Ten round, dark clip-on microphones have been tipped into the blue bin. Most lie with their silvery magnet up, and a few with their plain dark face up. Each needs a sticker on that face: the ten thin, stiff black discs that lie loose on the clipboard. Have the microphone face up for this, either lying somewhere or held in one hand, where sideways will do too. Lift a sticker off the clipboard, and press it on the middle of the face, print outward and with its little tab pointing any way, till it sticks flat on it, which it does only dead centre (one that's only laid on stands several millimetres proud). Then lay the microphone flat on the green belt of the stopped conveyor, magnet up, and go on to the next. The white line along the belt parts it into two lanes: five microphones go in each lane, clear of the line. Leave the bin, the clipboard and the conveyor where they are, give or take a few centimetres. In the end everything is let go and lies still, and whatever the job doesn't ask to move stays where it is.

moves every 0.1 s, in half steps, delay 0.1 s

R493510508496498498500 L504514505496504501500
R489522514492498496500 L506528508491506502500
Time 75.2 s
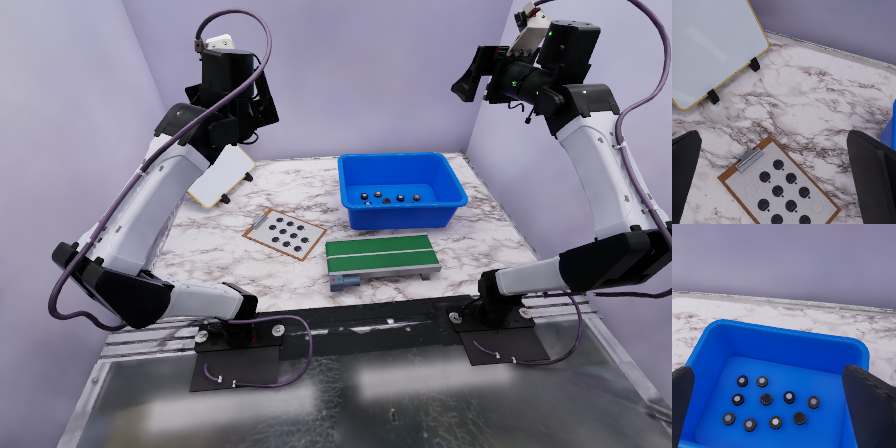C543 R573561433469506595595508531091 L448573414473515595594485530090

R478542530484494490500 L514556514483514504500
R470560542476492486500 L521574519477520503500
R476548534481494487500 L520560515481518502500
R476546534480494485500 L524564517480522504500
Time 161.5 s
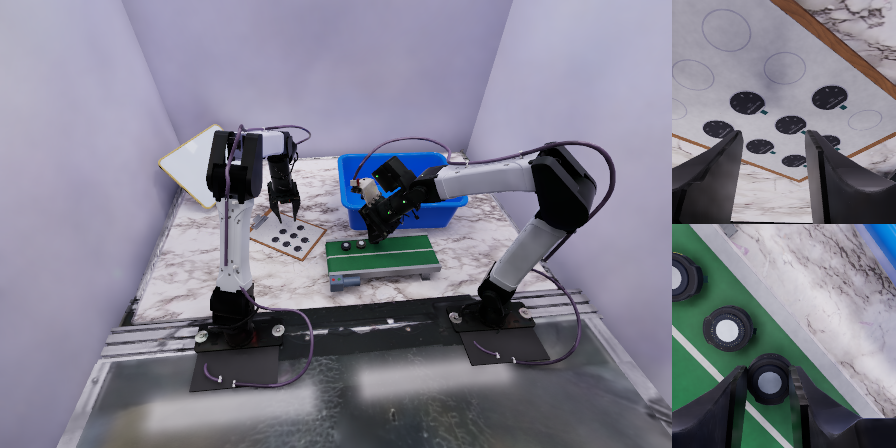C543 R521659409450580532557502582027 L462668436501600504598498521039

R517524502497502493490 L470518476490492503500
R517522502497502493490 L470512476490494503500
R518522501497502493490 L471510477490494503500
R518522501498502491490 L470508476488494502500
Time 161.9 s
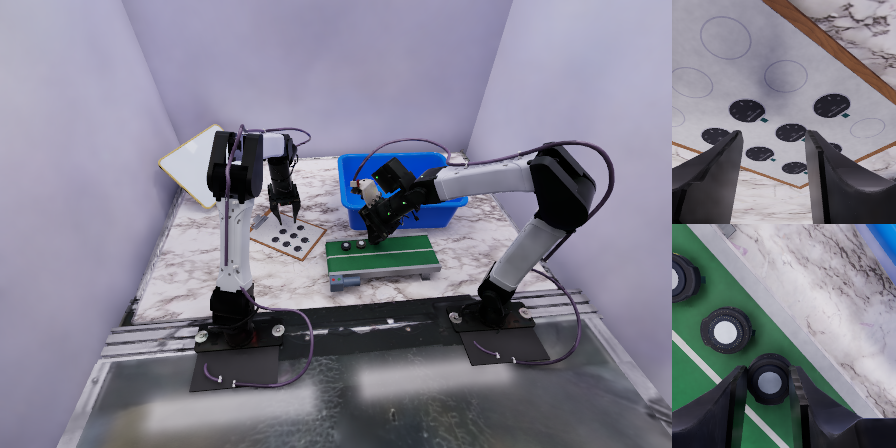C543 R521660409450580533557502582027 L461670436501600504598498521039

R517520499497502493490 L470508476488494502500
R513512500498502494490 L473508476490494503500
R508506501 L482504478491496502500
R507502499 L495500484493500501500
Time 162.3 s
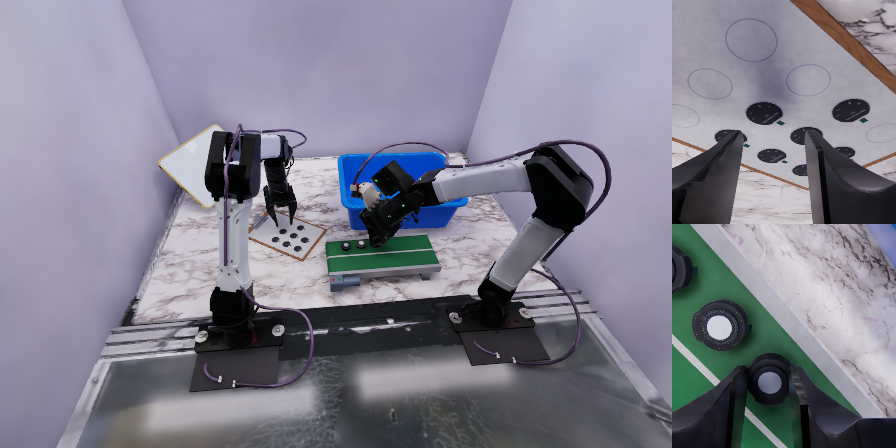C543 R522662408452582532557501582027 L458671435500600502597499525039

R506502501 L500496490
R506502501 L502496496
R504502499 L503496500
R504502499 L503496503
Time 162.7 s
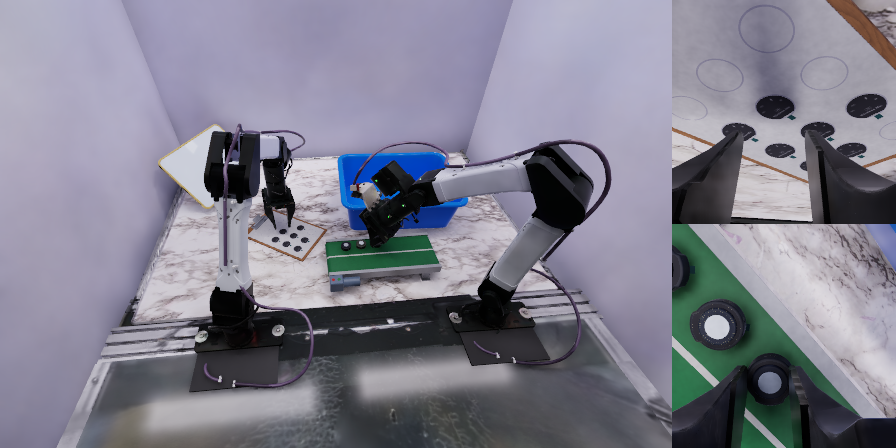C543 R523662408453582532557501582027 L457672433500600499597501525039

L503496503
L501496504
L502496506
L502496506
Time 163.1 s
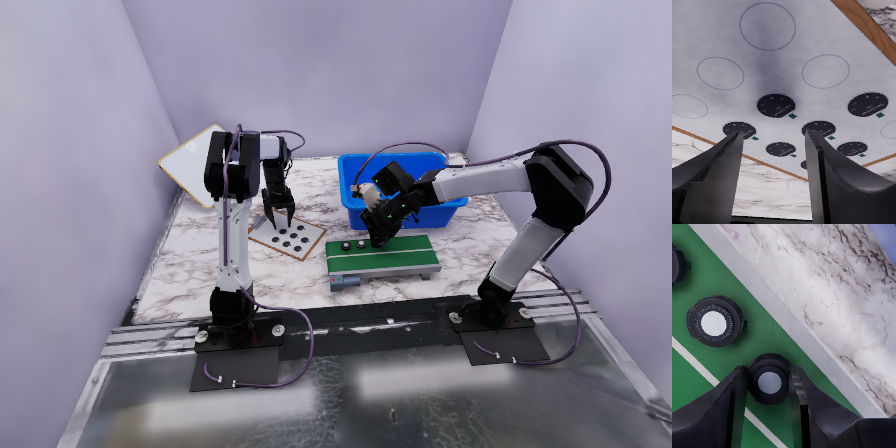C543 R523662408453583532557501582027 L457671433500600498597501525039

L504496505
L502496506
L501496504
R500500500500500500520 L501496504
R500498500500500500520 L501498504
R500498500500500500518
hold
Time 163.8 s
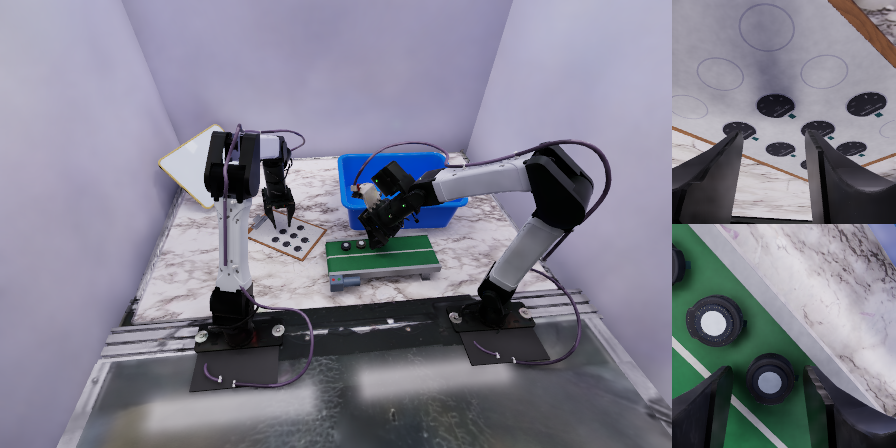C543 R523662408453583532557501582045 L457671433500600499597501525039

hold
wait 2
R498482501
R498468501
R497432503
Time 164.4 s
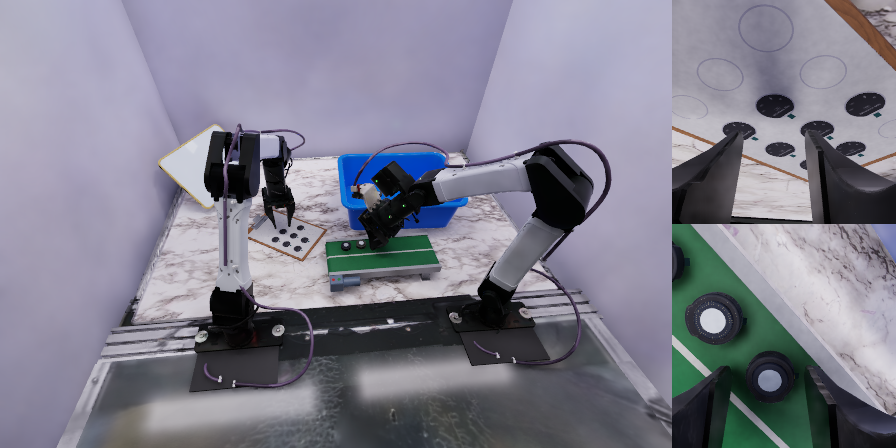C543 R524663408454583531557501582046 L457671433500600499597501525039

R492394506
R491358520505502506500
R496342527504504505500
R504346546503510503500
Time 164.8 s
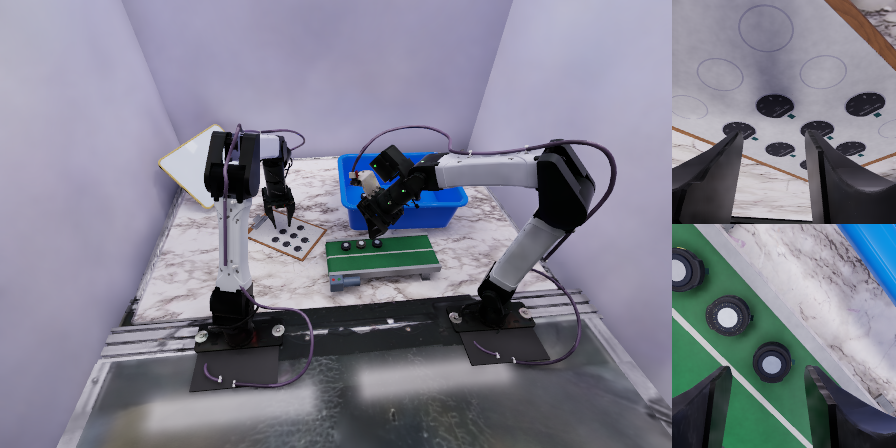C543 R521647411453582532558501581046 L457671433500600499597501525039

R509362559499512498500
R510408566495512494500
R511448568491510492500
R510472564490508490500
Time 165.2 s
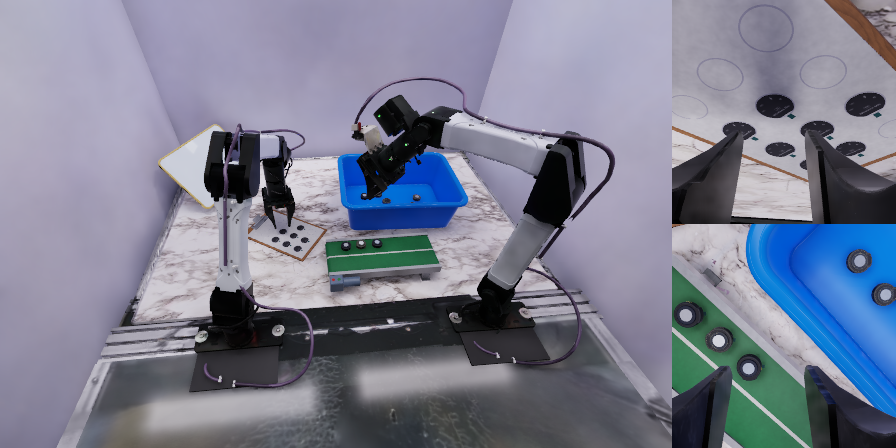C543 R521627423454580539564500577046 L457671433500600499597501525039

R507480541492504493500
R498482548496504498500
R496488555498502501500
R492492576500506503500
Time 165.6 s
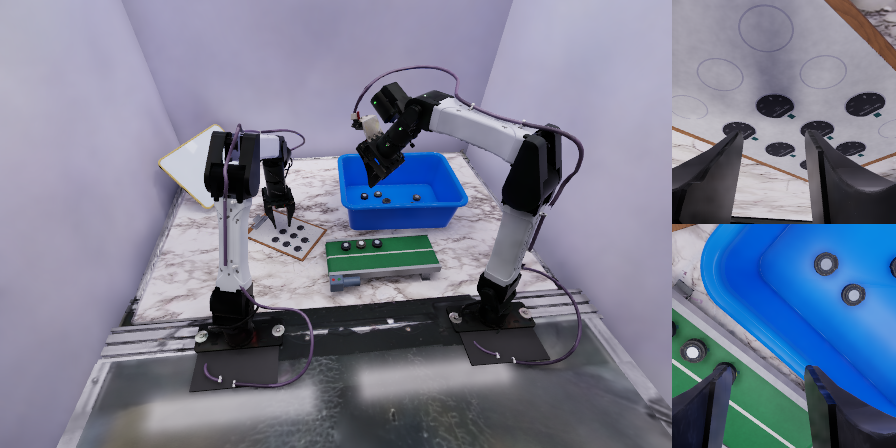C543 R522626432460583538568500573046 L457671433500600499597501525039

R492494563
R491506559500504503500
R488514558501502504500
R487520573502504506500
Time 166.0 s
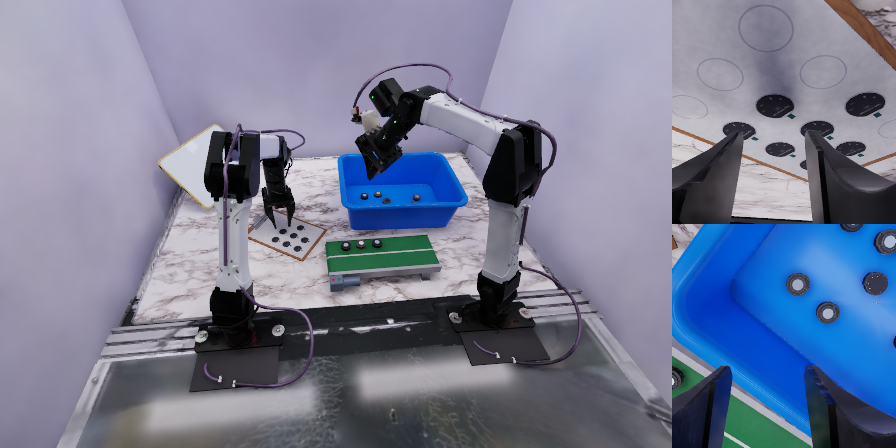C543 R523628443463584539572499570046 L457671433500600499597501525039

R488516561502504506500
R485522564503504507500
R480522565508504509500
R476528579509506511500
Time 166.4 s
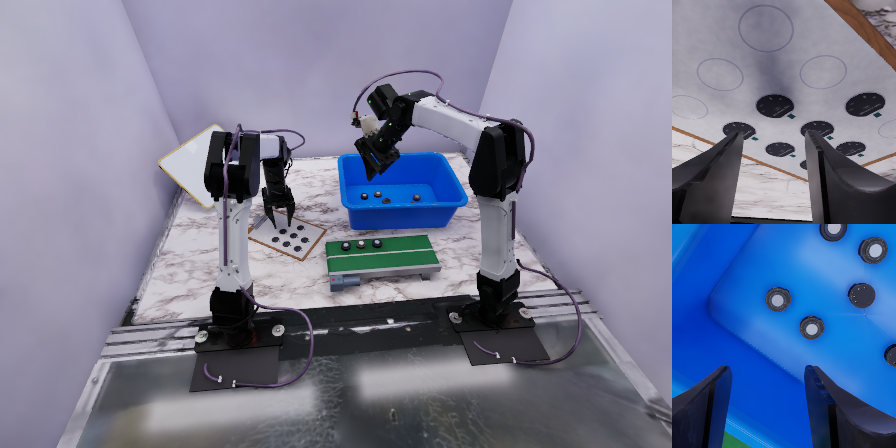C543 R524635451466586538575500567046 L457671433500600499597501525039

R479520566510504510500
R479526566509506508500
R479526566510506510500
R478532577510508510500
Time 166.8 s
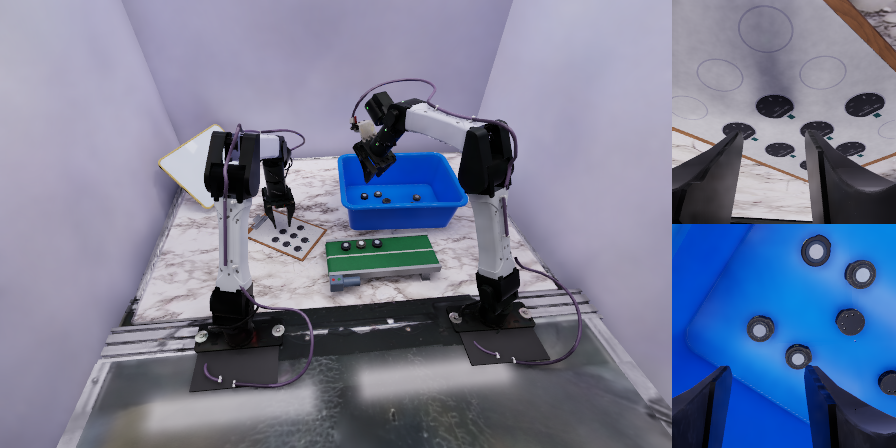C543 R523643460467586539577500564046 L457671433500600499597501525039

R482524566510508510500
R483530568509508508500
R482532566509508508500
R480528568510508510500
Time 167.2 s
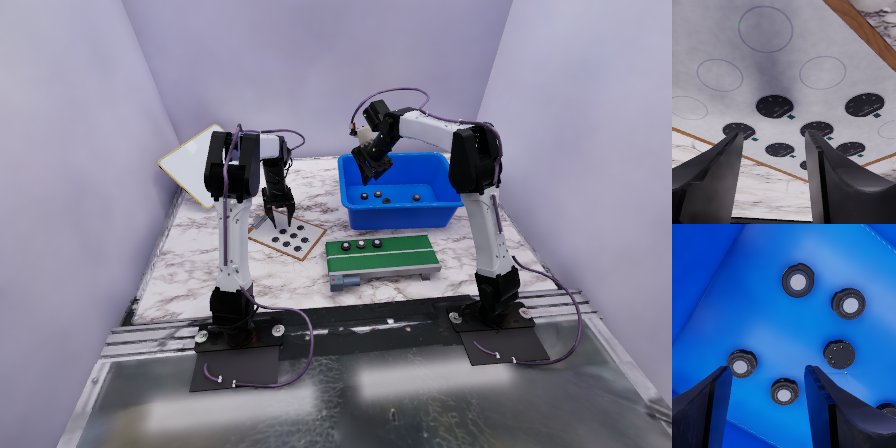C543 R523651467468586540579500562046 L457671433500600499597501525039

R483536565510510510500
R486534555509510508500
R485516545510508510500
R482512535510506510500
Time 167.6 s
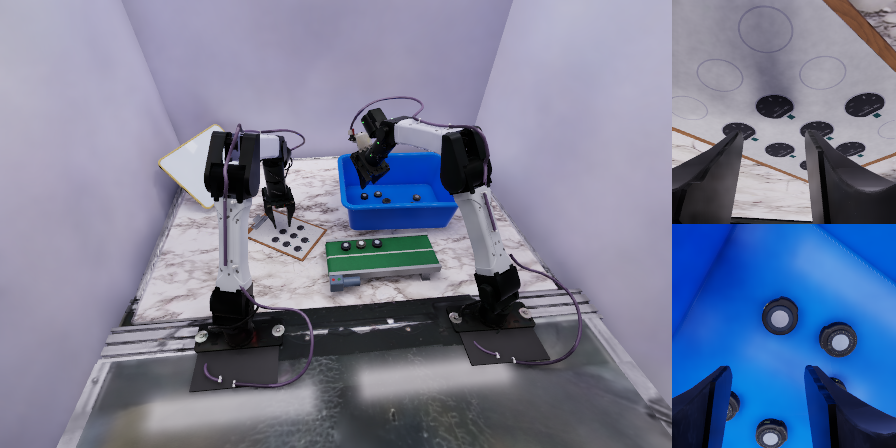C543 R523660474469586541580500560046 L457671433500600499597501525039

R483508529509506508500
R485510525509506508500
R488518520505506506500
R491524515504504505500
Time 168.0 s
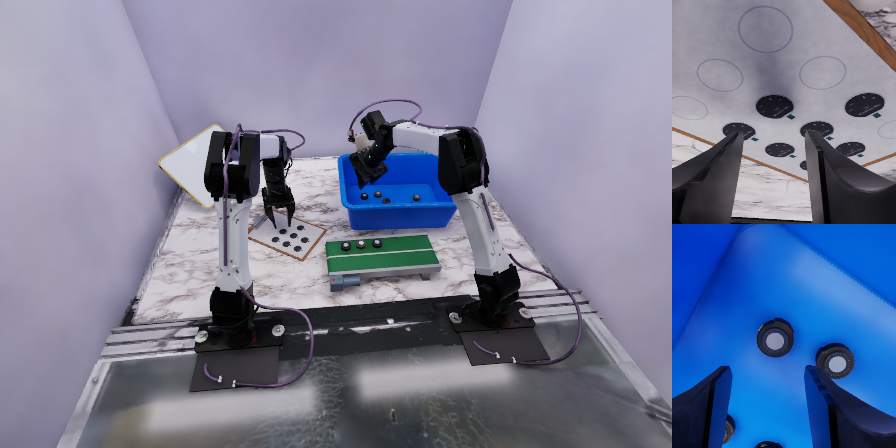C543 R521662477468584544581500559046 L457671433500600499597501525039

R493524511502504506500
R493526508501504504500
R493524508501504504500
R493520511504504505500
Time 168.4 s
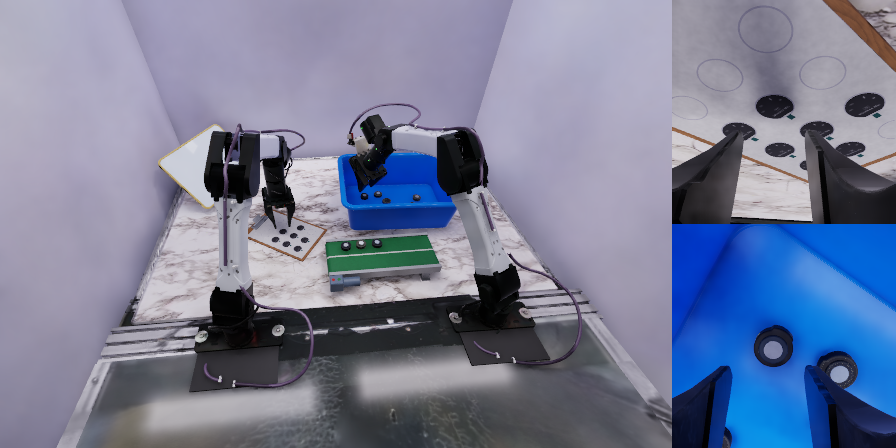C543 R521665477468584544581500559046 L457671433500600499597501525039

R493514508504504505500
R493510508504504505500
R492502509504504505500
R492498509504504505500
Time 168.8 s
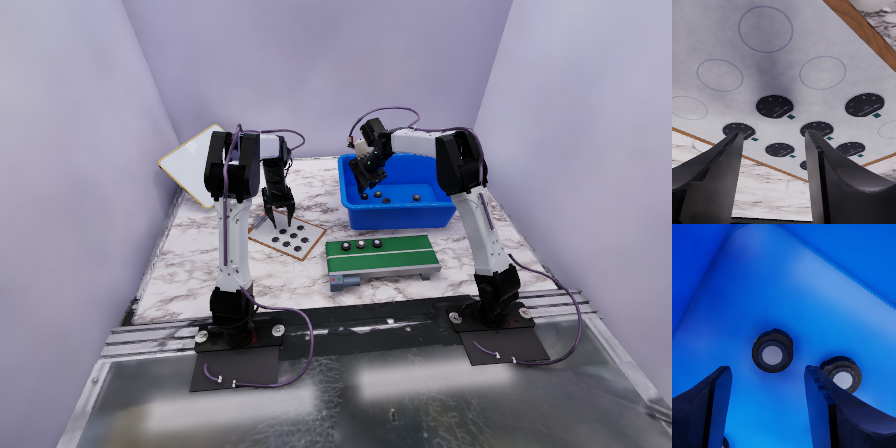C543 R521667477468584544581500559046 L457671433500600499597501525039

R493500508501504504500
R492500506501504504500
R494500505
R495500507
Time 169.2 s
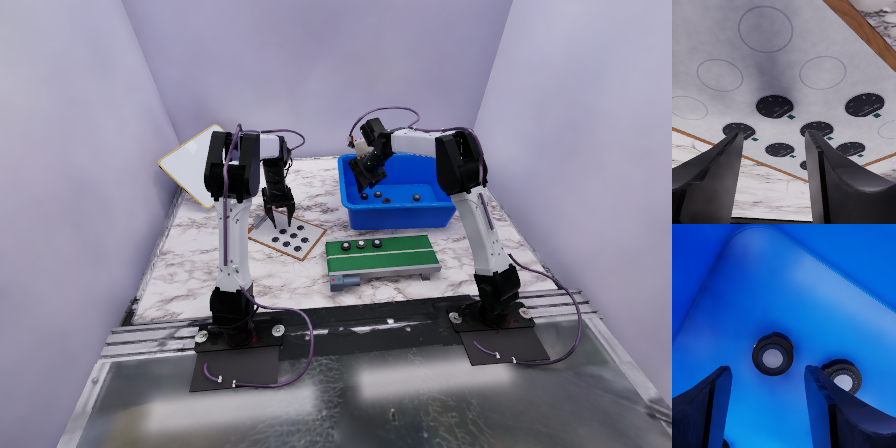C543 R521667478468584544581500558046 L457671433500600499597501525039

R495498504
hold
hold
hold
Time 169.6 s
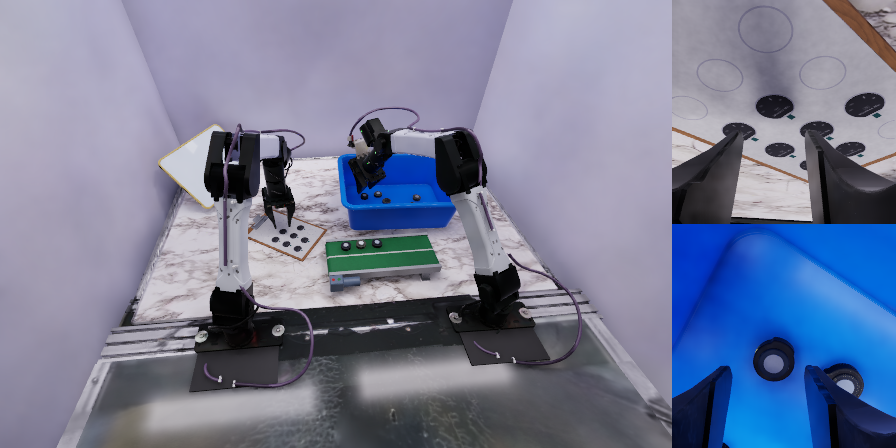C543 R521667478467583545582501557046 L457671433500600499597501525039

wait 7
R500504503 L499504498500496500500
R503508503 L499508498500492500500
R504516505 L499512498500490500500
R504522505 L499518496498486501500
R505528503 L499524493498486501500
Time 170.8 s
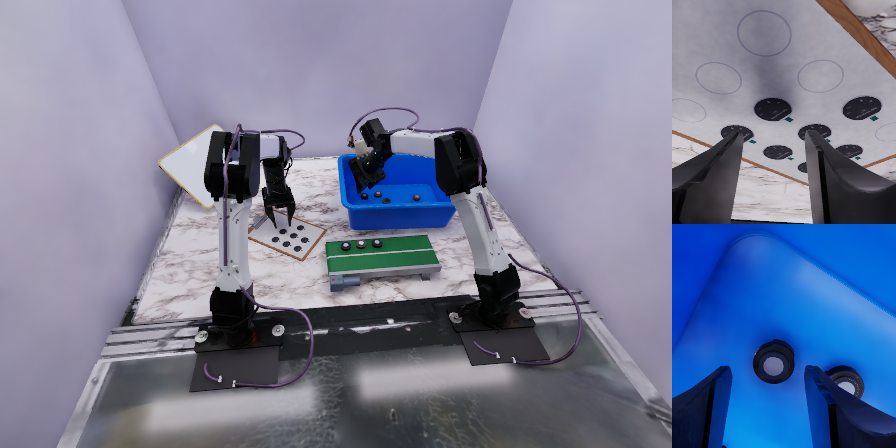C543 R520668479467583545582501557046 L457671434500600500597500526039

R506532501 L499528493498486501500
R507534497 L498530494498488501500
R509534495 L497528497498492501500
R511532494 L499528498498494501500
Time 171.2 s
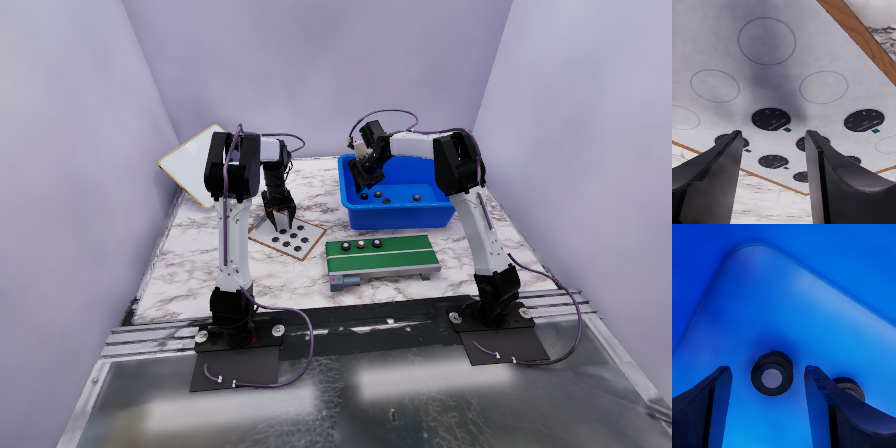C543 R520669480467582546582501557046 L458674433500600500595500530039

R511528494 L497526497
R511526494 L498528494496496501500
R511528494 L497530493496496501500
R509526492 L497526493496496501500
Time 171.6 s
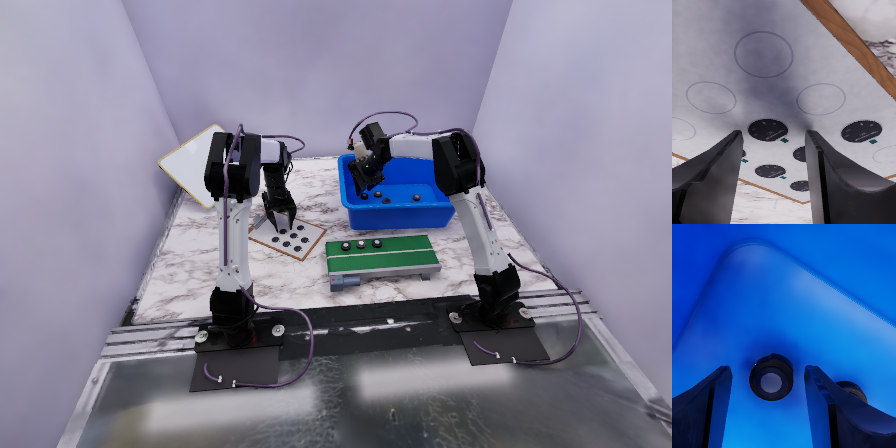C543 R520671480466582547582501557046 L458676434500600501595500531039

R509526492 L497524490496496501500
R509522492 L498518491496496501500
R509520492 L497516493496496501500
R509520492 L497516493496496501500
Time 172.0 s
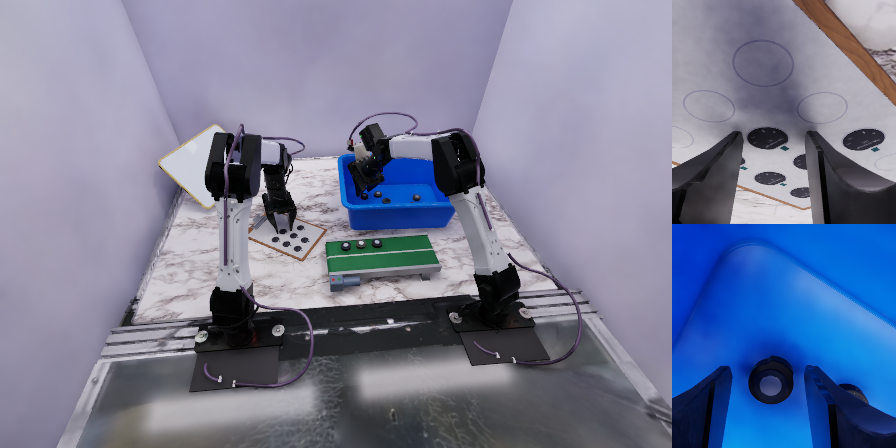C543 R520671480466582547582501557046 L458677434500600501595500531039

R509520492 L497514493496496501500
R509518492 L497514493496496501500
R507510497 L497514493
R504504499 L497514493
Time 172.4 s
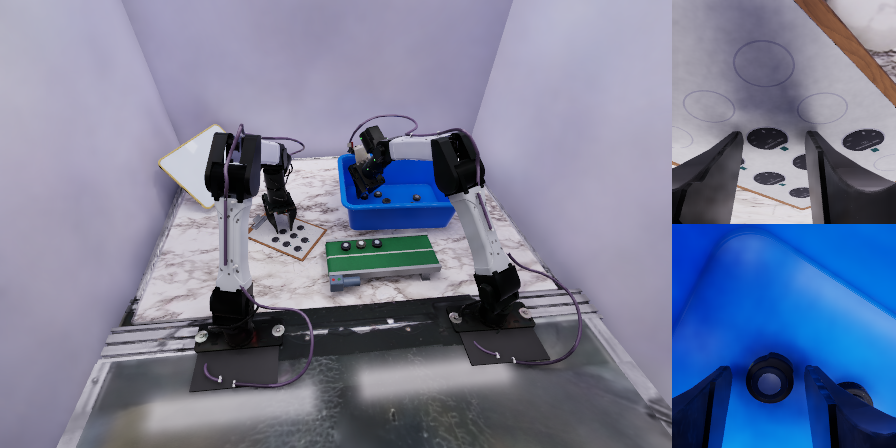C543 R521674479467583545582501557046 L458677434500600501595499532039

L497514493
R500498500502500499469 L497514493496498501483
R500500500502498499469 L497514493496500501483
R500500500500498500477 L497514493496500501487
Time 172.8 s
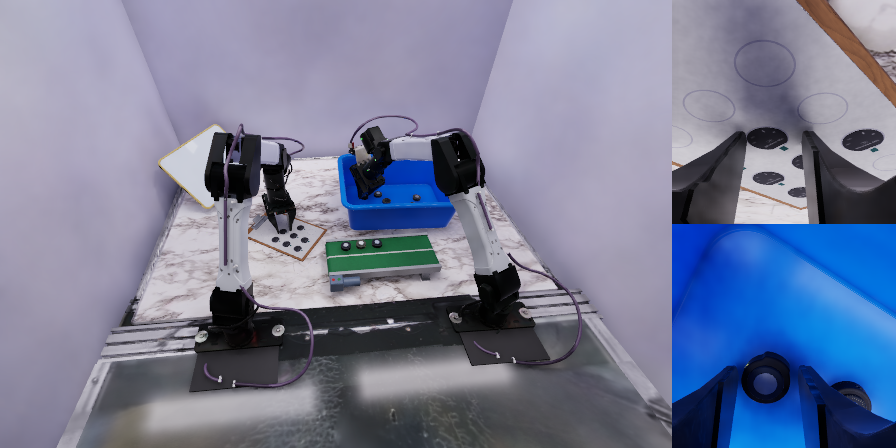C543 R521674479468583545582501557033 L458677434501600501594499533030

R499498498500498500489 L497514493
R497496500500500500489 L497512493
R500496500500500500489 L498512494
L498512494497500503489
L498512494497500503489
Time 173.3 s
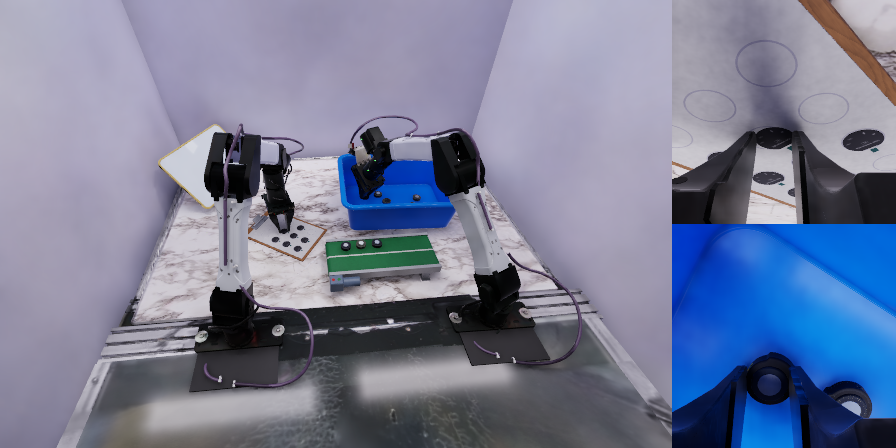C543 R521674479468583545582501557027 L458677434501600501594499533023

L497512493497502503491
L497512493497502503491
L497512493497502503491
L498514494
L497512493
L498512494
L497512493
L498512494
L497512493
L498512494
L498512494
L497512493
L497512493
L497512493
L497514493
L497512493
L497512493
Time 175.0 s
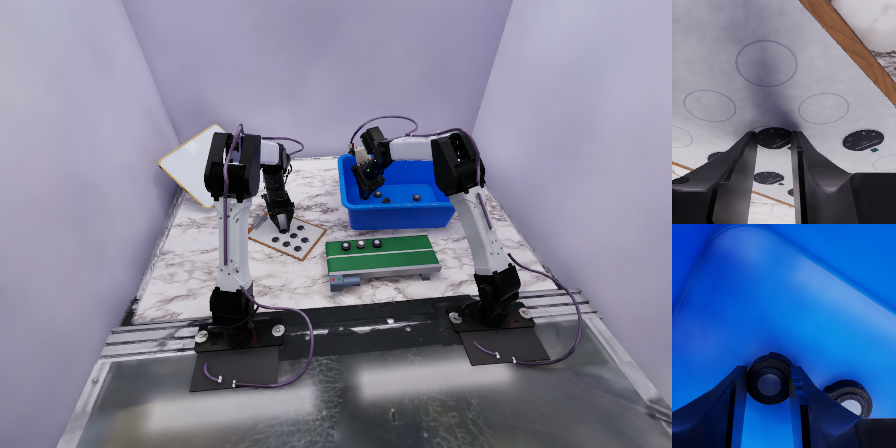C543 R521674478468583545582501557027 L458677434501600501594499533022

L497512493
R497488503 L497498493
R498476504 L497482493
R497454500503500503490 L501452492500506500490
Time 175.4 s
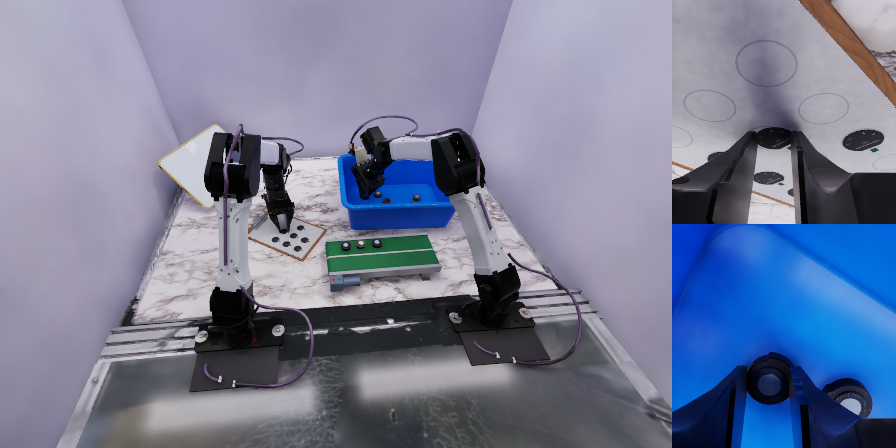C543 R521674478468583545582501557027 L458677434501600501594499533022

R496438495499500506490 L505422491505510496490
R498430481495504517490 L512404490515520490490
R495416471493506529490 L522388495530530483490
R493410462490510539490 L529378505542538476490
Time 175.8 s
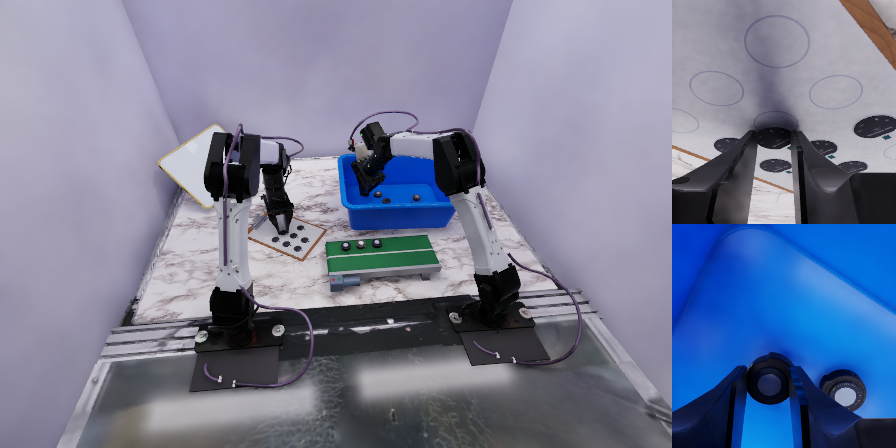C543 R521670478467584543582503557027 L457675431501600498595499531022

R493410454488512546490 L534384501547542472490
R490422449487514547490 L538400505547546472490
R484436449483512549490 L541416506547546472490
R479442452485512551490 L542420507547548472490
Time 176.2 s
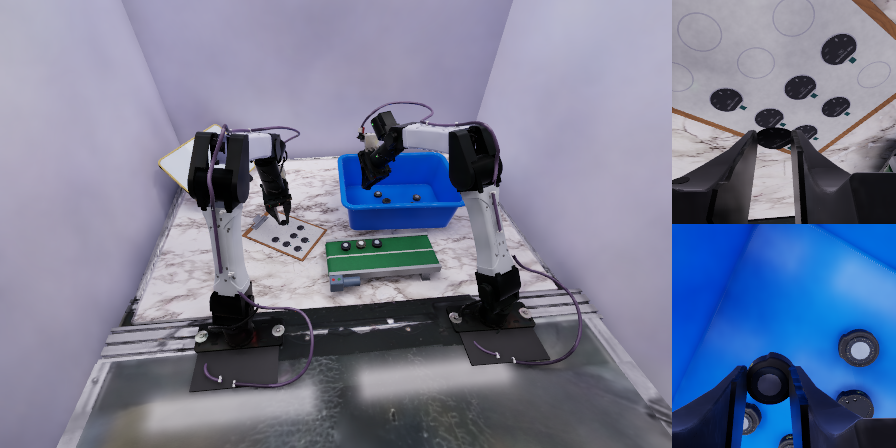C543 R522659473456580541583519552027 L460663429512598514598486515022

R478440456486512553490 L545416508550548470490
R479436458486512553490 L546412512552548468490
R477430459489512553490 L546410512554548469490
R477428459490512554490 L546410512554548469490
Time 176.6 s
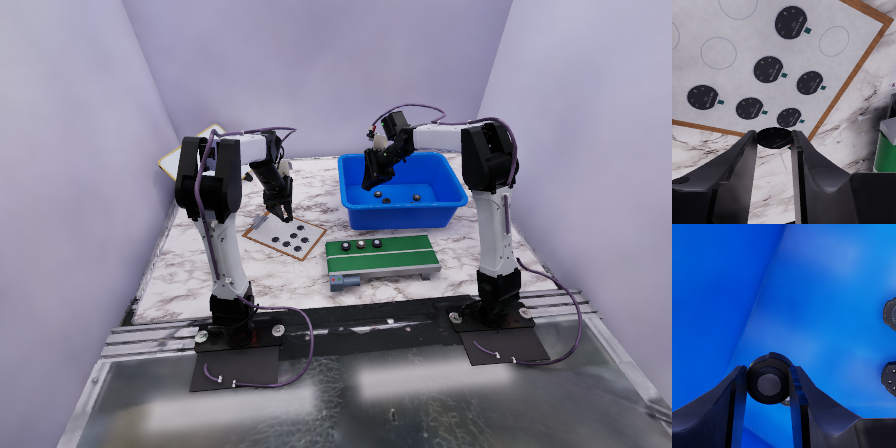C543 R522654466444574538581539544027 L464657427527593524596474495022

R478430456489512553490 L546412509554548469490
R478432456487510554490 L543410509554548469490
R478432456487510554490 L543410509556548467490
R479434455487510554490 L545408508556550467490
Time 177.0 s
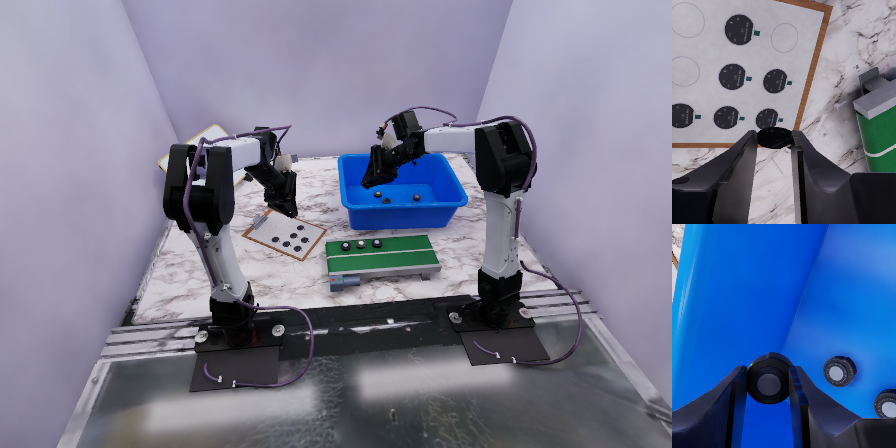C543 R521647460433564537574557535027 L469651426543584533590465473022

R481434454489510553490 L546408506557550469490
R481432454490510554490 L548406505559550468490
R482432455490510554490 L547406501559550468490
R483432454490510554490 L546404499559550468490
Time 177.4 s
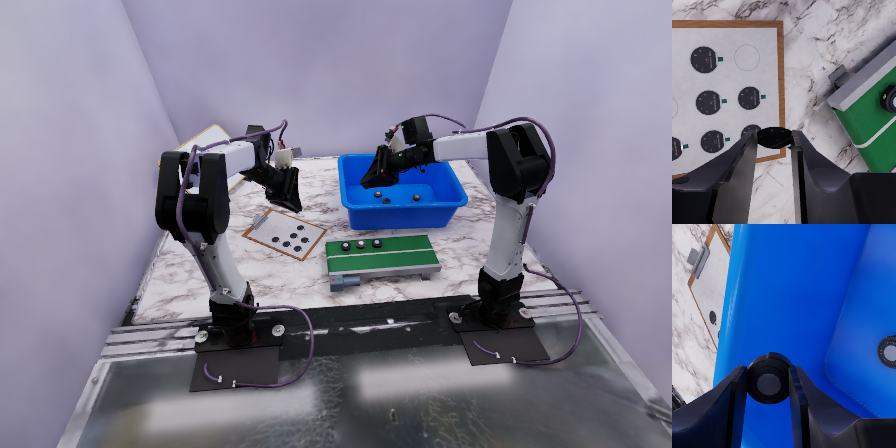C543 R520642452422551538561575525027 L473645425561570537577460450022

R485432456490510554490 L546402499559550468490
R486432454490510554490 L546402496560550467490
R485432453490508554490 L546404493560550467490
R487432452492508553490 L545404489560550467490
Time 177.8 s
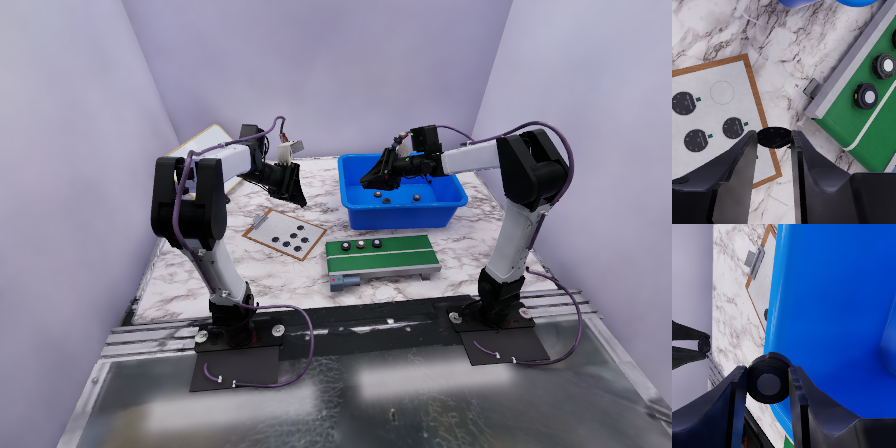C543 R519637447417539540548586516027 L477640424573557536563461433022

R486432447492508553490 L545400489560550467490
R487432446492508553490 L544398488560550467490
R486432444492508553490 L543398483560550467490
R483432444493508552490 L543402480560550467490
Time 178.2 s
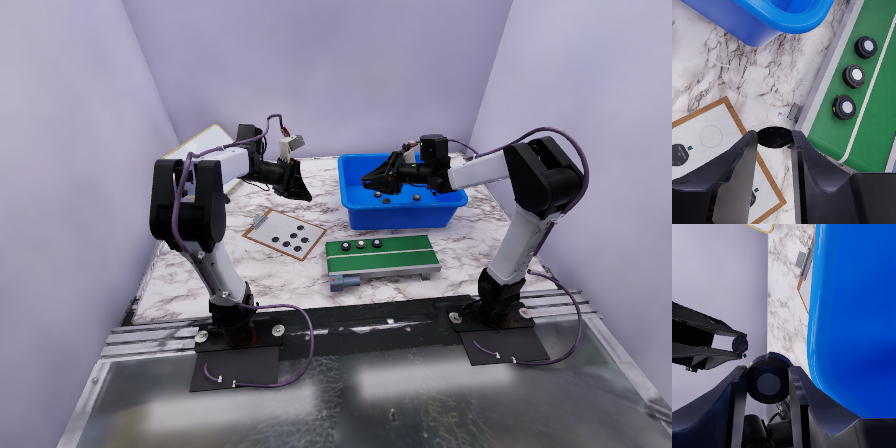C543 R520632441414524544530595506027 L481634424586541531545467417022

R486434447493508552490 L545404479560550467490
R488436453493510549490 L546408478559548468490
R490438459495510545490 L546412478556546470490
R489442465496510539490 L546422478548542474490
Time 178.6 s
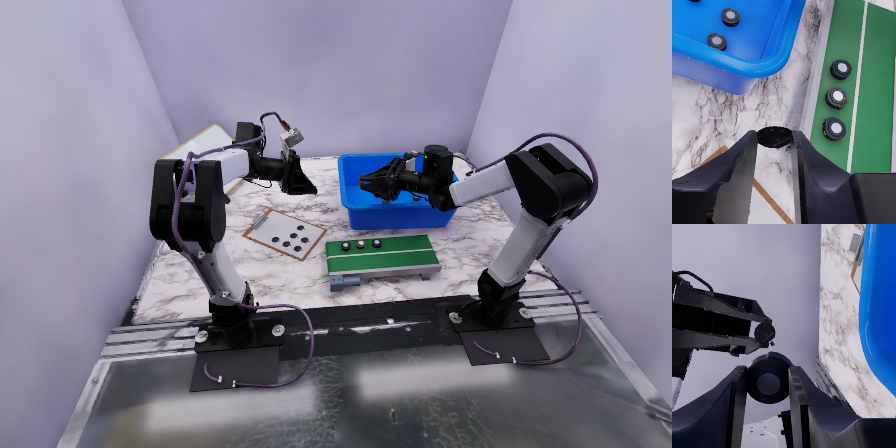C543 R517628434412510546511599499027 L486627423594525522527479406022

R490448469498508535490 L551428477544538478490
R490454475500508528490 L555442482536532481490
R488464479500506523490 L554452484529526485490
R488472482501506517490 L548458487521520488490
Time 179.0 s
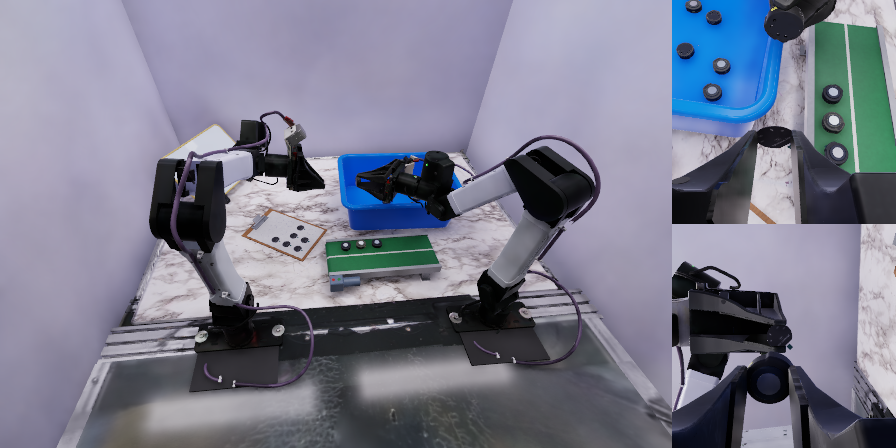C543 R515623430412501548499600496027 L492623422598515513514492401022

R490478485501504514490 L542460489518516491490
R496484488502504512490 L530460489517512492490
R497490490500502510490 L525464490515510493490
R494492489501502507490 L524468491512508493490
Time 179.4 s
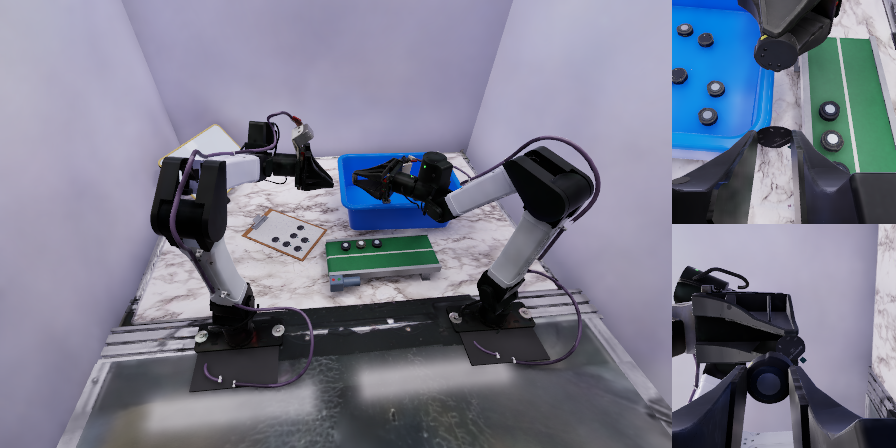C543 R513621429413497550495600497027 L497621422599512509509495401022

R490494488499500506490 L525472493512508496490
R488496489 L528474493512506496490
R490496490 L527474496510506497490
R492496493 L520472496510504497490
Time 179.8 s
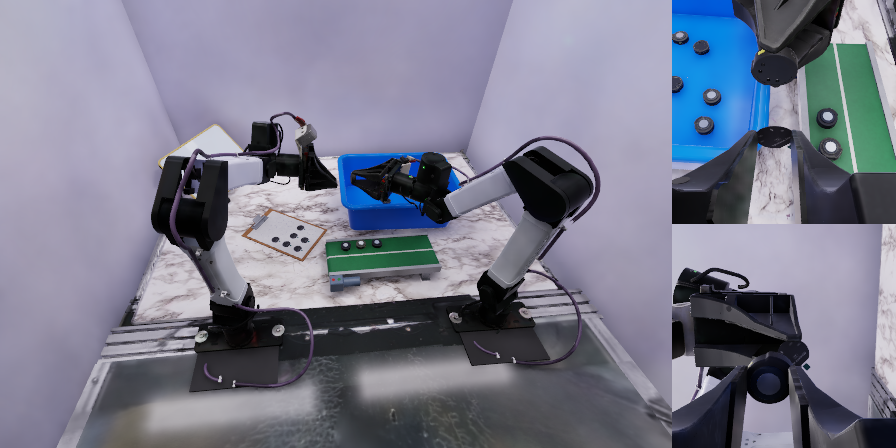C543 R512620428413496550494600497027 L499621421599511507507495400022

R493496495 L515472496510504497490
R496496495 L510470497513504497490
R497496497 L509470495513504497490
R496496495 L509470495513504497490
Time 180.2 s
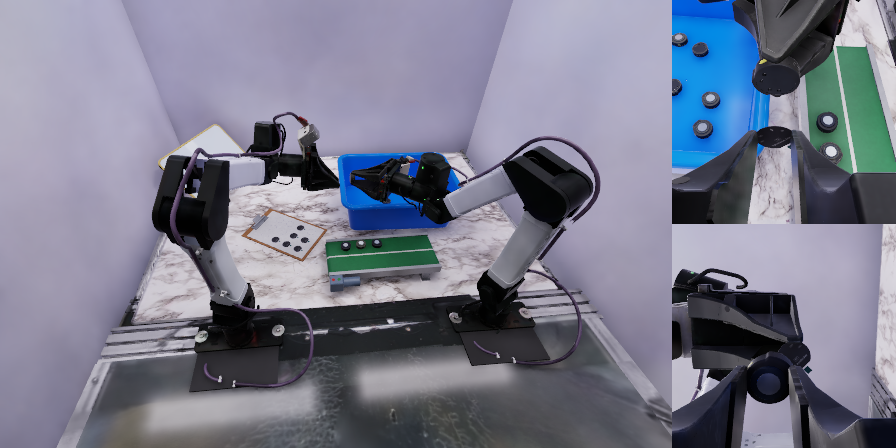C543 R511620428413496550494600497027 L500622422599511507508495400022

R496496495 L509470495513504497490
R496496495 L508472494512504498490
L505474496510502497490
L502474499509502498490
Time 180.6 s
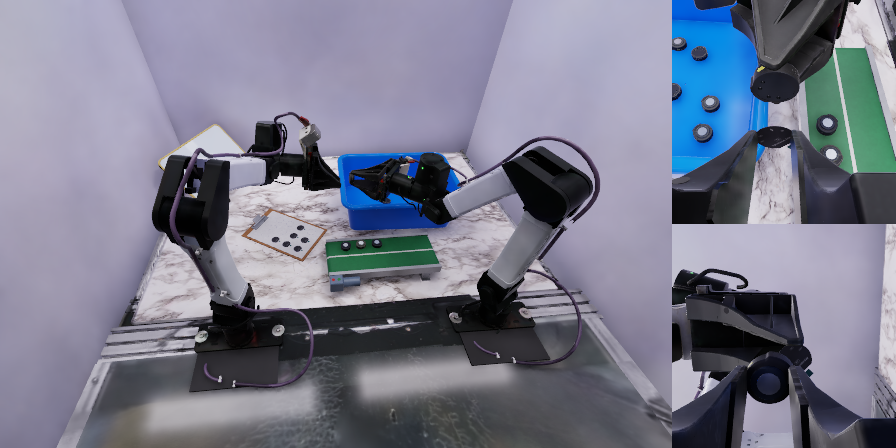C543 R511620428413495550493600497027 L501621421599510506506496400022

L500476500509502498490
L499480498506502498490
R502506499 L500488497
R502506499 L499496496
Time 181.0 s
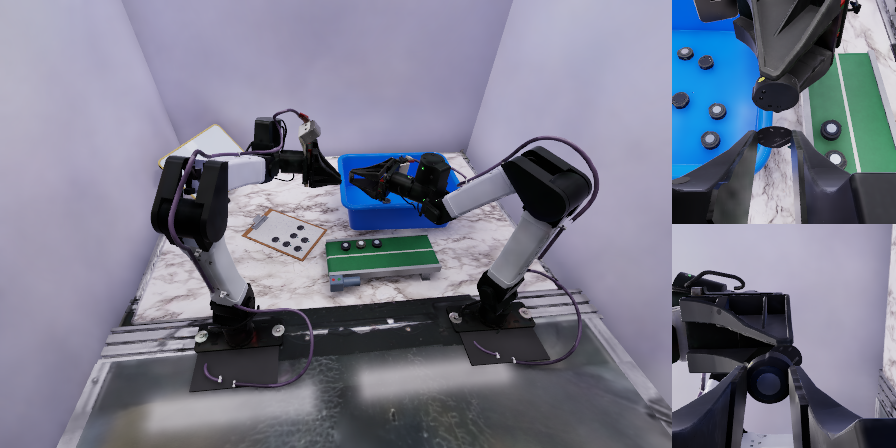C543 R511619428414494550491600497027 L502618421599509506506500400022

R502508499
R502508499
R502508499
R502506499
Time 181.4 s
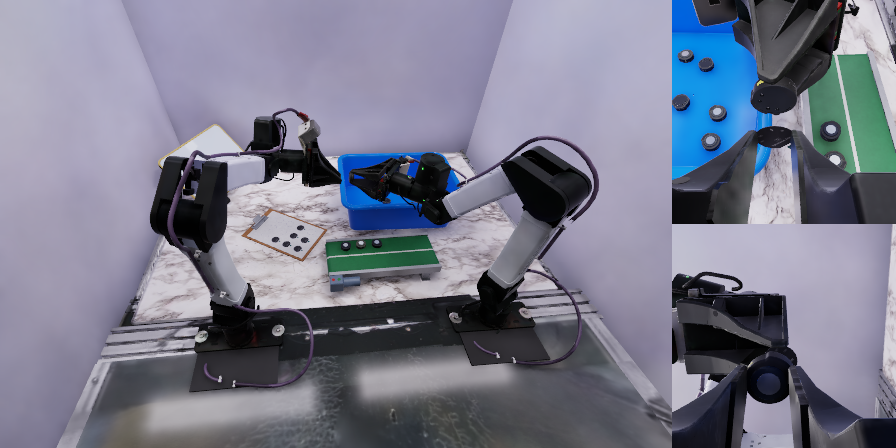C543 R511619428414494550491600497027 L502618421599509506506500400022

hold
hold
hold
hold
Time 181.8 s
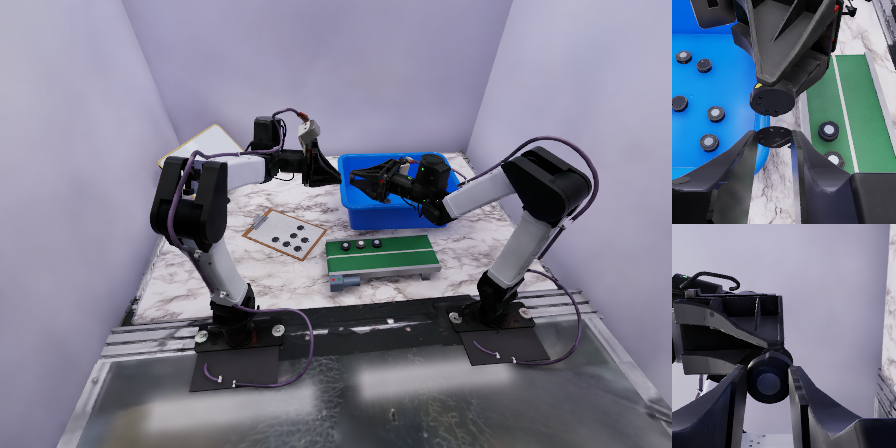C543 R511620428414494550492600497027 L502618421599509505505500400022

L503502503
L508502504
L511502504
L515502506
L512502506
L509504508
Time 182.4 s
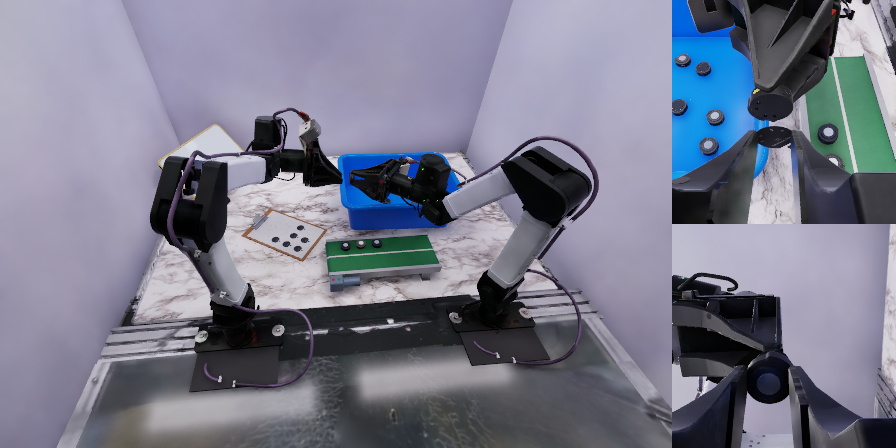C543 R511620428414494550492600497027 L503617420600508504504501400022

L506506511
L506506511
L506506511
L506506511
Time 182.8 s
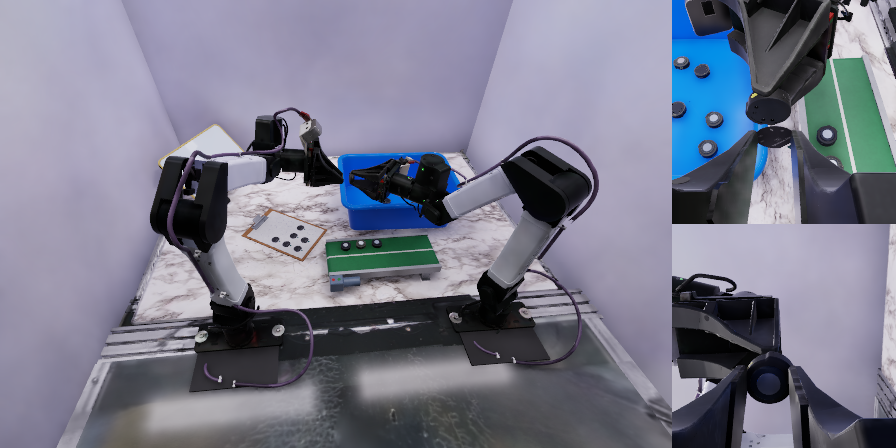C543 R511620428414494550492600497027 L503617420600508504504501400022

L505506509
L502506509
L501504504
hold
